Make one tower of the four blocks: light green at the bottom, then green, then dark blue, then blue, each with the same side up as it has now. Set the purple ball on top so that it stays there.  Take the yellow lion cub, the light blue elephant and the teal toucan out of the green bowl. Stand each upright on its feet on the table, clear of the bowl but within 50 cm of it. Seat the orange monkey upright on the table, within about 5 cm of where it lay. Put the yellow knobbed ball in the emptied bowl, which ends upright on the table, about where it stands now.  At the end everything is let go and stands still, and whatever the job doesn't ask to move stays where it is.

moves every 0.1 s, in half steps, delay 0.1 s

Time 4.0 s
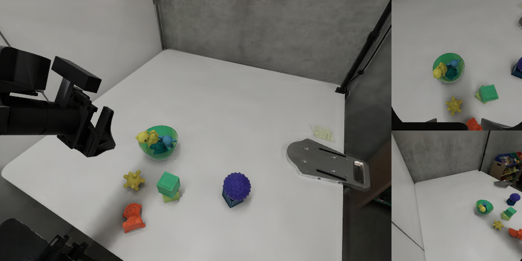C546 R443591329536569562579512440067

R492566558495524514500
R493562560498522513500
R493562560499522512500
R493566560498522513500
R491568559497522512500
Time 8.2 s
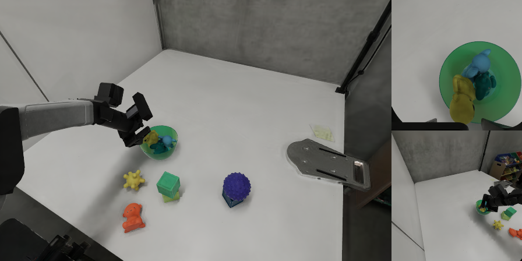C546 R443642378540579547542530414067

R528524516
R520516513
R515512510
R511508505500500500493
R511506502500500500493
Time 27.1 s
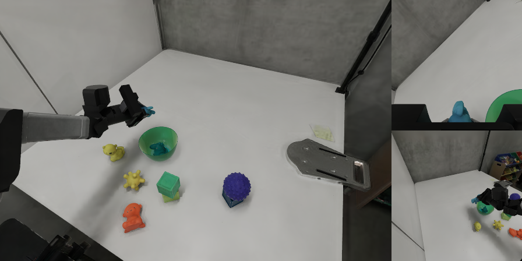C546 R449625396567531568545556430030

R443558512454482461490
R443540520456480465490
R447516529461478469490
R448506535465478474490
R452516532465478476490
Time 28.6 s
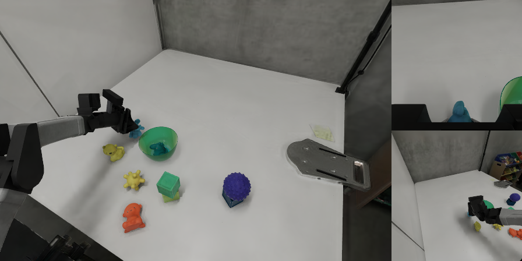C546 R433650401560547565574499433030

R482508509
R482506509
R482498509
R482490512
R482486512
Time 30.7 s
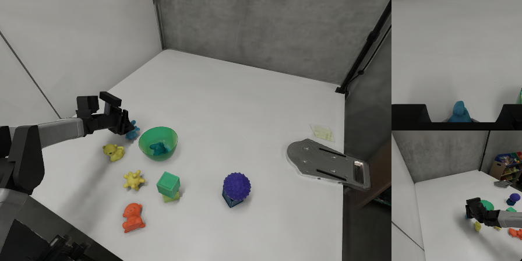C546 R427653403552550569580500440030

R513504492
R513504492
R513504492
R513504492
R513504492497502501527
R512504493497502501527
R506502494498500499519
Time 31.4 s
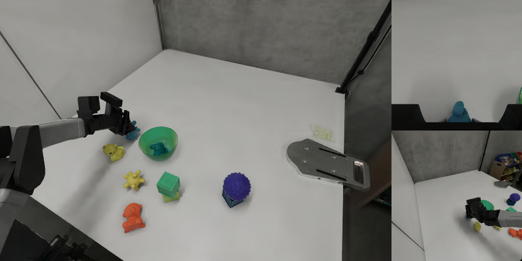C546 R428653403552550569580500440047

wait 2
R498490503
R497488505
R497488505
R497488505
R497490505
R497488505
R498490503
R498490503
R498490503
R498490503
R499490504
R501490503
R501492503
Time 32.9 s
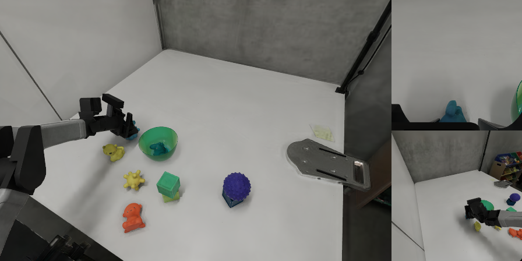C546 R429655402552551568580499440057

R501494503
hold
hold
hold
R486492493502500501513
R470480487502498501513
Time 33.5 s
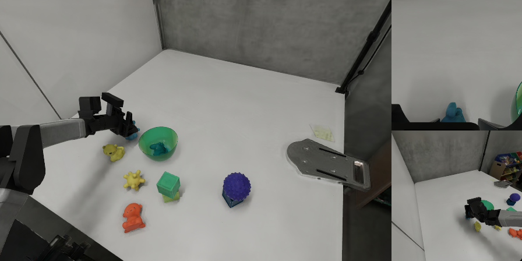C546 R429653402552550569580500440063

R467470470498500503488
R464464461497500505487
R484460448492504509493
R508460438486506510500
R533468438484508513494
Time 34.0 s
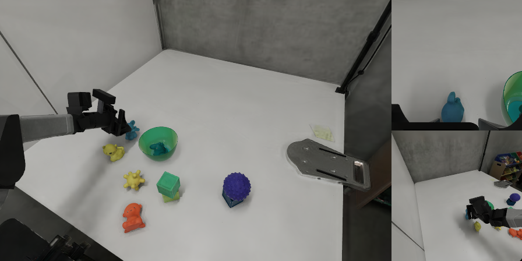C546 R425645395550554567581498441052

R550476440483508515505
R568484439482510517500
R571492437480510518500
R565496440480508518500
R557496444479506520500
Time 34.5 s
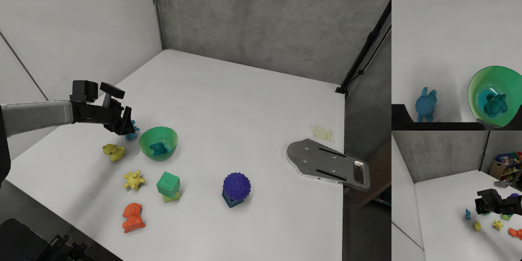C546 R435637383549566557578496438052

R555498448479506520500
R556496456483506518500
R562494469489506517500
R558494479490504515500
R544498489493502510500
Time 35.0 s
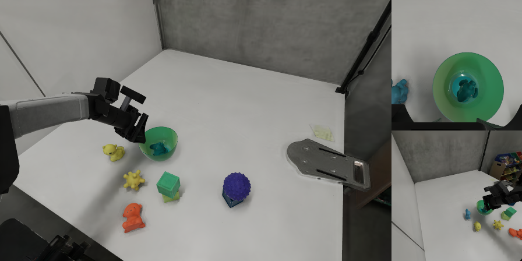C546 R447637371542580542575495434052

R532518500496500507500
R517540500493498507500
R513554499491498506500
R515566496488500507500
R517574490485502504500
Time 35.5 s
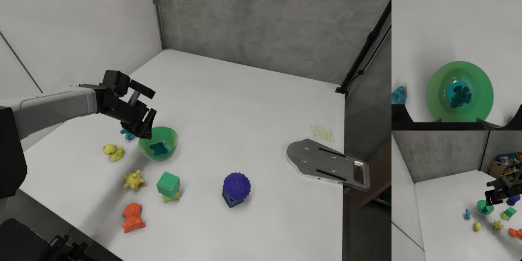C546 R452633372540581543575498434052

R516574491485502504500
R513568495488502504500
R514564497491502503500
R515564496492502502500
R513562495491502503500
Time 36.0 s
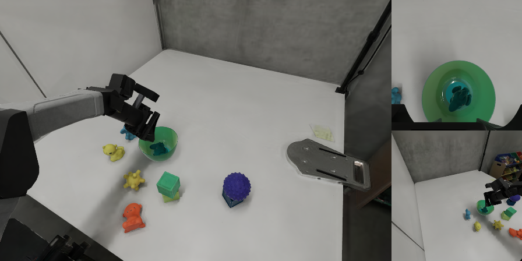C546 R454637372539582541575497434052

R512558493491502503500
R510554492492502502500
R508550488492502502500
R508552488491502503500
R507546490492502502500
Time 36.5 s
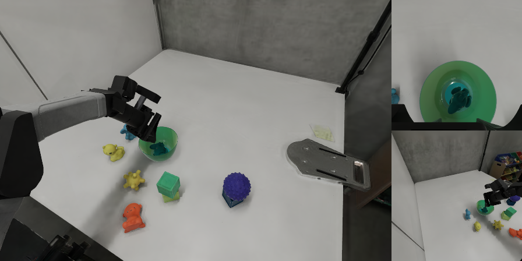C546 R454640372539583541575497434052

R506534492494500501500
R502512497
hold
R499496502
R499496502
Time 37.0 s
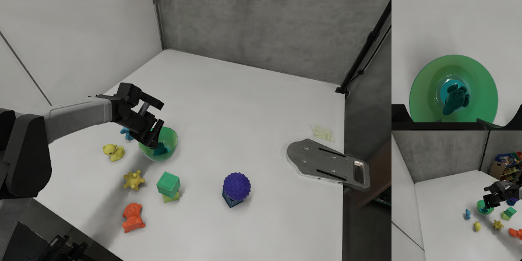C546 R455645371539584537575495434052

hold
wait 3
R502506508502502501500
R504514515504504501500
R512530525506504502500
R519548530
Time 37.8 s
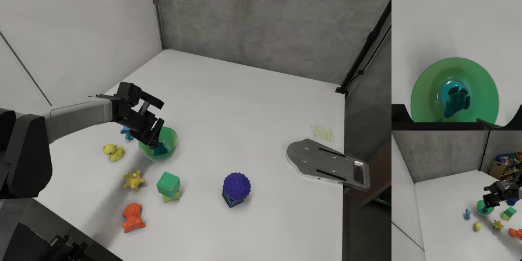C546 R456645373539583539575496434052

R522560525
R524560518
R520550513
R515540513
R512528511
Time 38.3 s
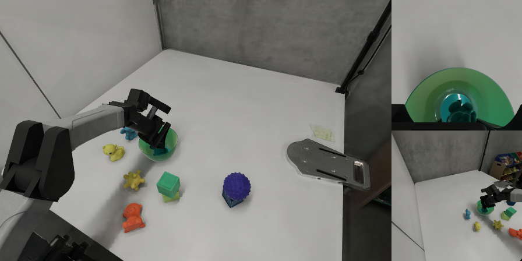C546 R460655378539583540574497433052

R510522507
R506518502500500500493
R504516498498500499493
R502514497497500501487
R501516491494500501487
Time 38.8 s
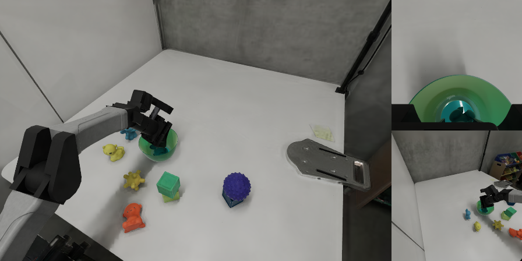C546 R461656380539582541574498433041

R500516493496500502487
R502516494497502501487
R502514494497502501487
R501514496497500501489
R499514494497500501490
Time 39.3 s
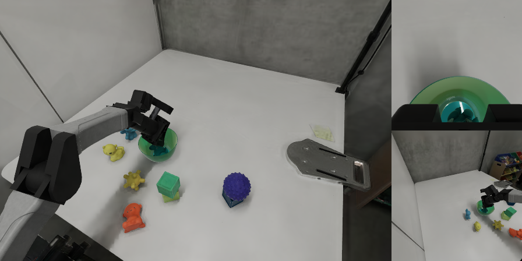C546 R461656380539582541574498433014

R498514492497500501492
R498514492496500502495
R497514491496500502495
R494514494
R494514494497500501514
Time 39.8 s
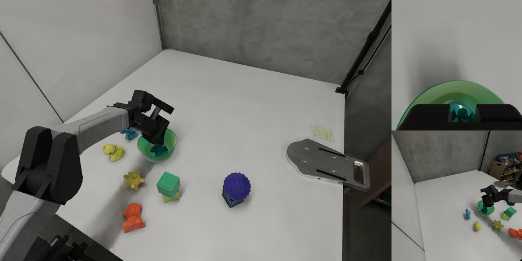C546 R462656380540582541574498433004

R494514494497500501496
R499472502503500499495
R503424514509500497494
R504402512509500497500
R502380511509500497500
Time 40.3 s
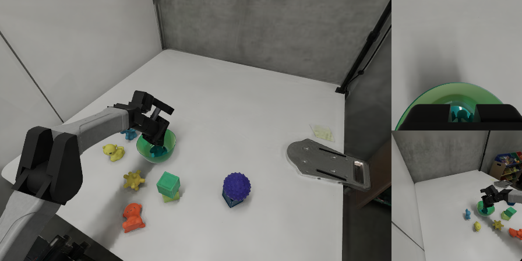C546 R462657379539583540574497433004

R494350515513500495500
R499350531521500495496
R504352541527500492514
R494336537526500491496
R492354533522500493495
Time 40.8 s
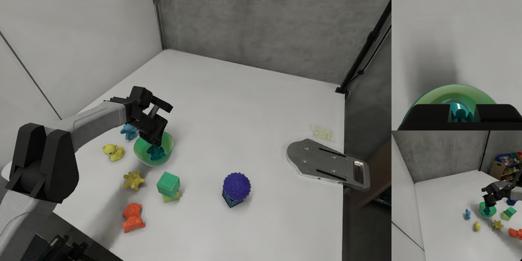C546 R461651375538585536574495433005

R470344523522498493495
R473360530523498491500
R450342524522498493500
R500500500500500500500
R500500500500500500500
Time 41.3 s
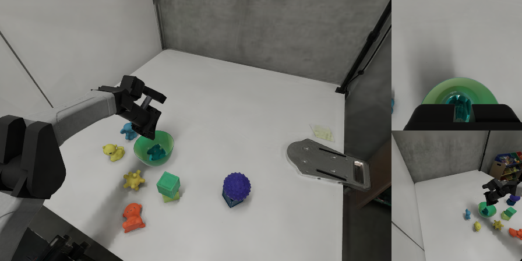C546 R456642375537585537576495435000

R504504501
R504480505
R505460513509500497500
R504458515509500497500
R504458515509500497500
R506456516509500497500
R506458516509500497500
R504458515509500497500
R504460515509500497500
R505460513509500497500
